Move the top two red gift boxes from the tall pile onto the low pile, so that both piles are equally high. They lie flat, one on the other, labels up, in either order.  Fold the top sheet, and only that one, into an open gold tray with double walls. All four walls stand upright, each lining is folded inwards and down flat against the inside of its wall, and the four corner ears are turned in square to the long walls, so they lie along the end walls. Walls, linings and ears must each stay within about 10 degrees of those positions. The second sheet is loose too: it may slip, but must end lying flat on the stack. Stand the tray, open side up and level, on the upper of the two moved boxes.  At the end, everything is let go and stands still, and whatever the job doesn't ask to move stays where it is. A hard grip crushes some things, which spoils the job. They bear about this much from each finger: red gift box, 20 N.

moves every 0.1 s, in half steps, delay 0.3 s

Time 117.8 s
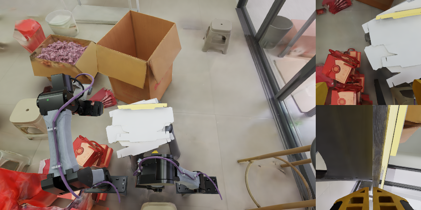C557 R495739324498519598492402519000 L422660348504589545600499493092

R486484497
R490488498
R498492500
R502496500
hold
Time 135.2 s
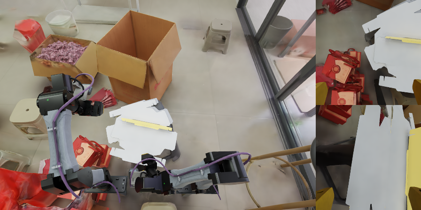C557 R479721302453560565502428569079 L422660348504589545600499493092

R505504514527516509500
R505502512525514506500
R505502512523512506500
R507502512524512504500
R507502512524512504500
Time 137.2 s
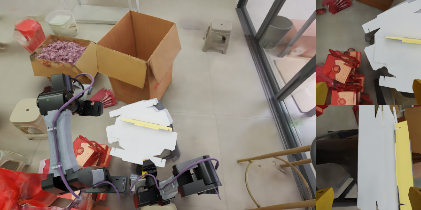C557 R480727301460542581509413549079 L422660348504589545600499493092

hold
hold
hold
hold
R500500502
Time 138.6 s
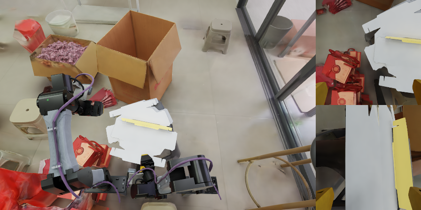C557 R477730311464541584511413547079 L422660348504589545600499493092

R481518528496492501500
R482512516497492503500
R481506510497492505500
R486504505495492505500
R489504503495494503500
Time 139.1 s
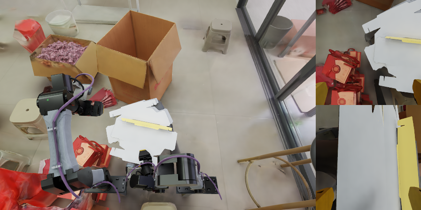C557 R474734316464541584509412547079 L422660348504589545600499493092

R492500498495494503486
R493500494495494503486
R492498490495494503475
R491494487495496503482
R493492488495496503473
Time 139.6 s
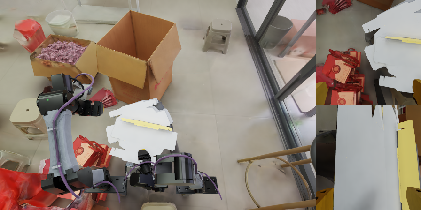C557 R473734317462541583510412547066 L422660348504589545600499493092

R493490488495496503482
R496486493495498503475
R497482495495500505484
R495482495497500505475
R497482495497498505483
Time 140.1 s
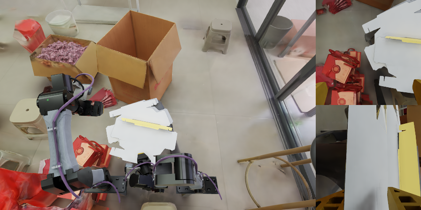C557 R472734316462541583508412548028 L422660348504589545600499493092

R497488495497498503495
R499490496
R499492496495498503500
R499492496
R499492498495498503499
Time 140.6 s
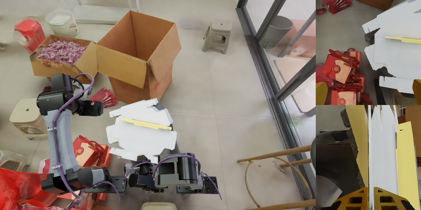C557 R472732316462541583509412547001 L422660348504589545600499493092

R497492497495498503499
R497494497495498505499
hold
hold
hold
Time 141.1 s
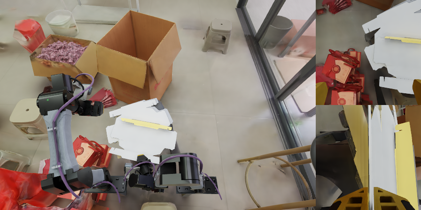C557 R472731315461541582509413548001 L422660348504589545600499493092

hold
hold
hold
hold
hold
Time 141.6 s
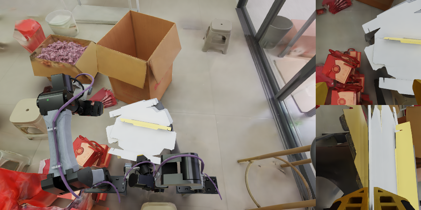C557 R471731315460542581510414550001 L422660348504589545600499493092

hold
R504498501485500502506
R503494503469502507500
R503492503456502510500
R501498502451502508500
R499508498445502507500
R495510495443502506500
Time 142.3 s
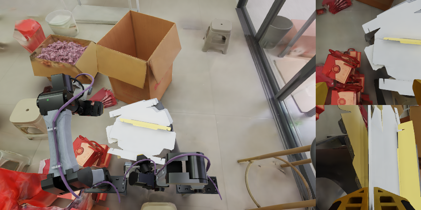C557 R471728315458548577514420558002 L422660348504589545600499493092

R496510493442502508500
R494508490442500508500
R493508488442500510500
R489504487441500512500
R489502487441500514500
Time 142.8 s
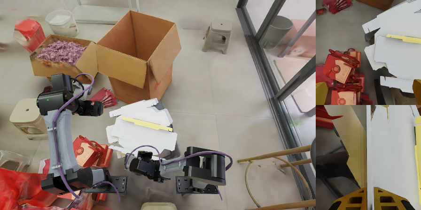C557 R472727317457566562521441578002 L422660348504589545600499493092

R489504485439500513500
R490504481436498515500
R489506479436498515500
R489506477436496517500
R490508475434496518500
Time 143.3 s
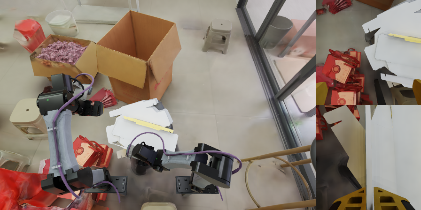C557 R472727319453578541530470591002 L422660348504589545600499493092

R492510475434494518500
R492514475432492518500
R492518473432490518500
R492518473432490518500
R494518474432488518500
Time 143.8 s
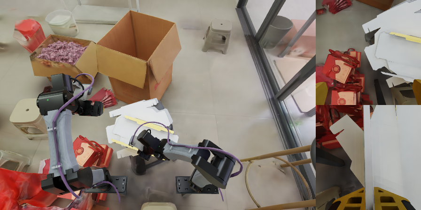C557 R473726322444581518535503594002 L422660348504589545600499493092

R494516474432488518506
R496518474432488518500
R501518473434488518500
R502518474434488518500
R504518476434488518500
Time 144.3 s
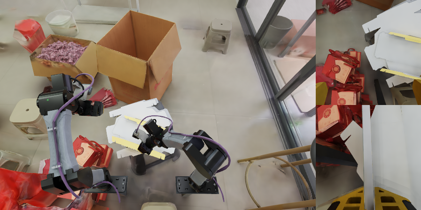C557 R472727324434575491533539586003 L422660348504589545600499493092

R502514474451488513500
R503512472467488508500
R503510472481490503506
R504510476485492502500
R503510480487492501500
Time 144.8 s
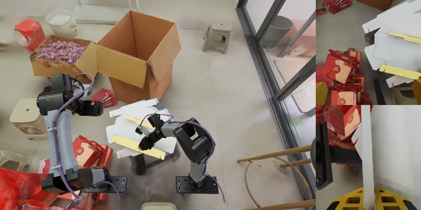C557 R472728325427561469526567569004 L422660348504589545600499493092

R503510480487492501500
R502510484489494501500
R503508488492496500500
R504506493
R503504495
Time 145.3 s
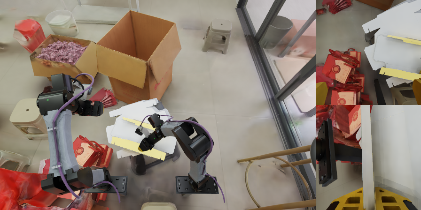C557 R472729323427558464523571567005 L422660348504589545600499493092

R502504499
R502504500
R502504500
R502504500
R502504500
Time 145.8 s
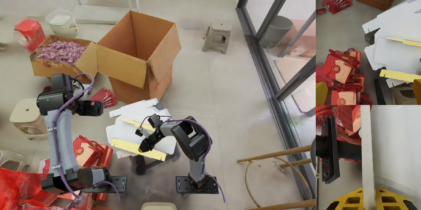C557 R472729321427556461522573565005 L422660348504589545600499493092

R502504500
R502504500
R502504500
R502504500
R502504500
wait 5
R501498496500500498514
R500494494500500498511
R496488491500500500523
R491480487501500504515
R489476487502498507513
R490476489504498507505
R494468500504498507508
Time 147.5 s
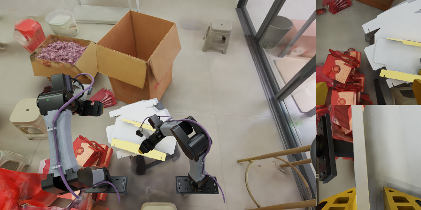C557 R473730321429559462525572564026 L422660348504589545600499493092

R498458510504498507506
R503438528504498507513
R505420545506498508510
R499424543510496511506
R497440528511496513500
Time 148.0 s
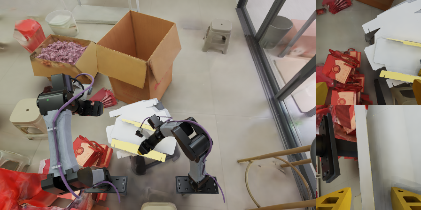C557 R473729320430559460527573562042 L422660348504589545600499493092

R495456505509494513500
R493462502509494513500
R488460507511494515500
R487460509513494516500
R487462511513496516500
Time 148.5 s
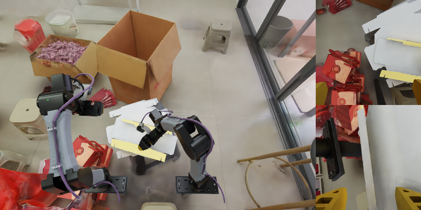C557 R475725324431560460529574561049 L422660348504589545600499493092

R487468511509498515500
R490478508503498511500
R493490504500500506500
R495496503
hold
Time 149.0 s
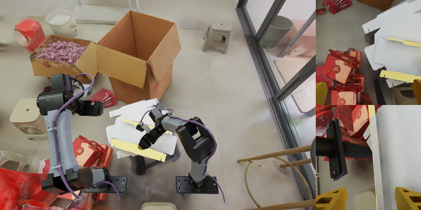C557 R474720325429559462524572565049 L422660348504589545600499493092

hold
hold
hold
R502518515516498496511
R507534531529496493511
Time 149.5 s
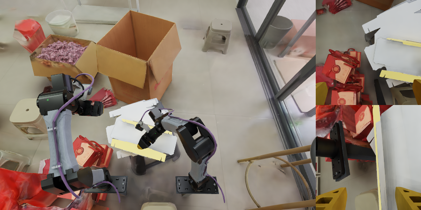C557 R474719325428557461522572565049 L422660348504589545600499493092

R509548539542496490513
R514560543549496486508
R516564533551498484500
R519566521550500482500
R515554516554500481495
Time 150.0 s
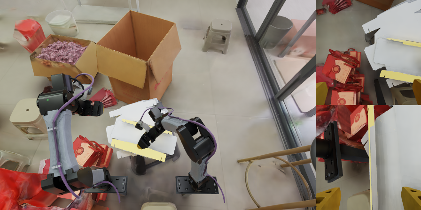C557 R473721328428561467522565573065 L422660348504589545600499493092

R506536518560500482495
R499524518564498483490
R501524521565500481493
R506524524554502483495
R508524525543504484500
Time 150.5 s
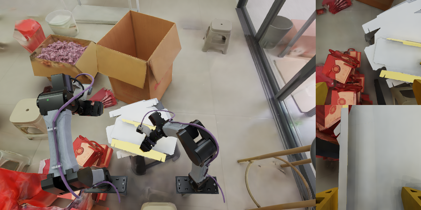C557 R475729330435574485525539588060 L422660348504589545600499493092

R514508520545506487500
R518494511550506488500
R520478501556504489500
R520468501563504489500
R520466503565506489494
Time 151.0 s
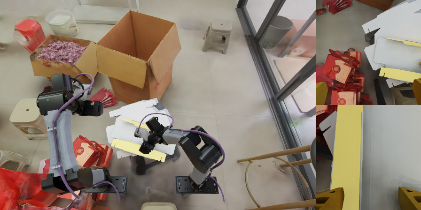C557 R475731330439579501526519595056 L422660348504589545600499493092

R520466503566508490494
R517478498566508490500
R512488493567508488500
R509494490567510488500
R508490492568512490500
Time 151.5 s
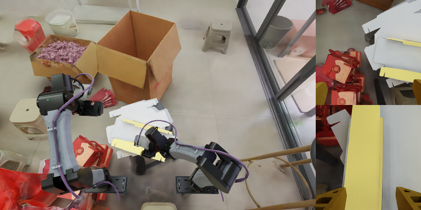C557 R478724324441577524523487597050 L422660348504589545600499493092

R507484496570514493504
R507476498571516497500
R509478504570516499506
R514486512570518499500
R517500521566518498506
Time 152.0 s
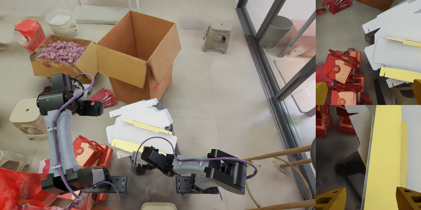C557 R478726313444571544513456589052 L422660348504589545600499493092

R518500525562518499505
R516492527554516505500
R510476527543516511500
R507472522538514514505
R510476519536512511505
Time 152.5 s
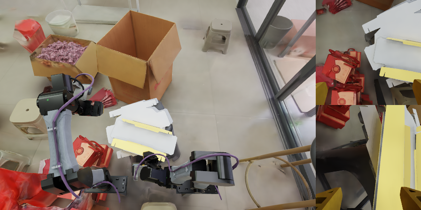C557 R479731310448556564506427568060 L422660348504589545600499493092

R515490514536510505500
R519494513536510503500
R515486512533512506500
R513476514526512511500
R513470514519514513500
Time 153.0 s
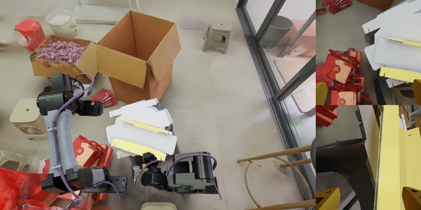C557 R478732311447546571505418557065 L422660348504589545600499493092

R517472515515514512500
R521480514513514505500
R524486512512512503500
R524488512512512501500
R520490511510510502500
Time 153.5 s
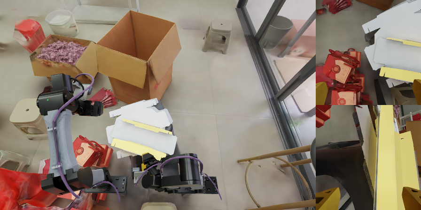C557 R477731311446539575508414551065 L422660348504589545600499493092

R514492510508508502500
R511494507506506501500
R505496503
hold
hold
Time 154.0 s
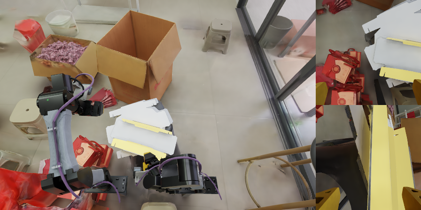C557 R480730312448535578510412547065 L422660348504589545600499493092

hold
hold
R510502509
R520500519498502500500
R520502528
R511502532
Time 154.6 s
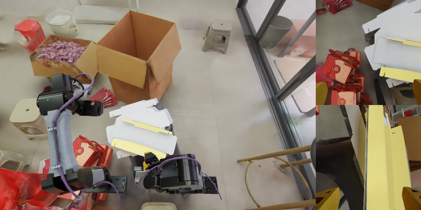C557 R480729312449534579512411545065 L422660348504589545600499493092

R497502522
R486502515497494503500
R479502509497492503500
R477504511497492503500
R475502510497494505500
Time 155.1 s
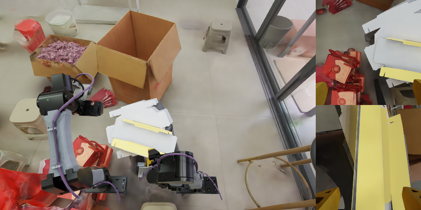C557 R485730318453534581511411544065 L422660348504589545600499493092

R474498506496494507500
R475494502496494507500
R477496500496494507490
R480496499496494507490
R480496499496496507480
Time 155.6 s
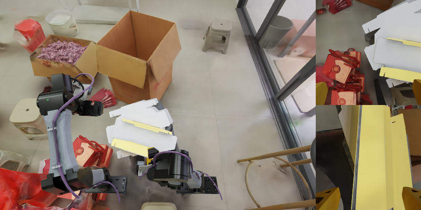C557 R484731320453535581510411544065 L422660348504589545600499493092

R484498498497496505486
R490500498499498504479
R497502497500498502486
R497502495500500500478
R498502493500500500485
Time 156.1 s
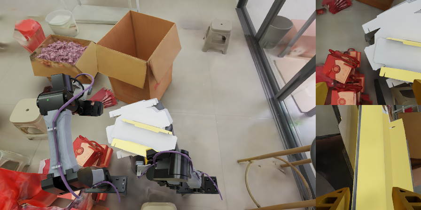C557 R482731319450534580511412545036 L422660348504589545600499493092

R498502493500500500478
R500502494500502500485
R502502492
R501504494
R505504497
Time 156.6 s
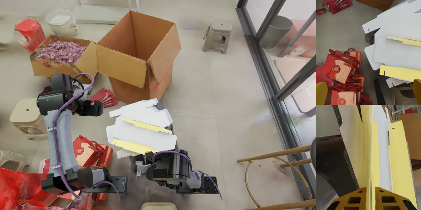C557 R481731319450534579512412545003 L422660348504589545600499493092

R505504497
R505504497
R506504500
R508504502
R508502502
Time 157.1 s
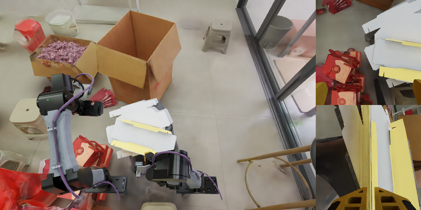C557 R481731318449534579512412546003 L422660348504589545600499493092

R506502501
R504502501
hold
hold
hold
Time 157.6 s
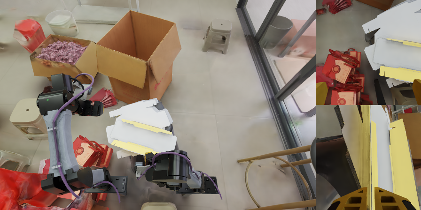C557 R481731318450534580513412546003 L422660348504589545600499493092

R501498502485500502497
R501492504469500507497
R501490504458498510497
R501494504449496514497
R500510498444492509497
R500516494440490508497
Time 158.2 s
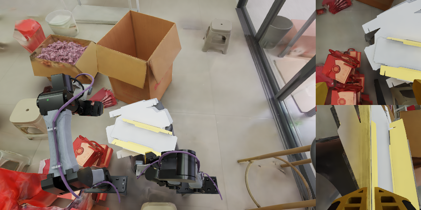C557 R482728320450538578518416552003 L422660348504589545600499493092

R496514491439490512497
R494514490439488513497
R495512488437488513497
R493506488438488515497
R489500487439488520497
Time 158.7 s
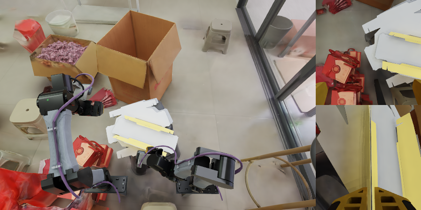C557 R483726323448553567525434571003 L422660348504589545600499493092

R489498487439486522497
R489498487439486522497
R489496485441486520497
R487498476454486517497
R487498476454486517497
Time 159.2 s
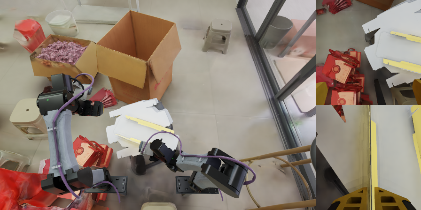C557 R485727327444567549531463587003 L422660348504589545600499493092

R488500481452486519497
R490498483457488516497
R489498479468488513497
R488498472479488509497
R490500473483488508497
